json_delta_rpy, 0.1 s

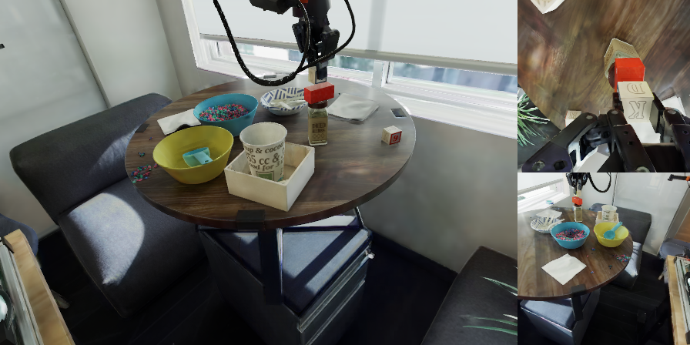R 743 -194 172, 11 -4 -99, 38 93 0, 29. Camera 233 -571 383, 51 62 -59, 71 -69 -11

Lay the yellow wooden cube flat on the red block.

{"arm": {"position": {"x": 0.2, "y": -0.2, "z": -0.7}, "grip": 0.00}}
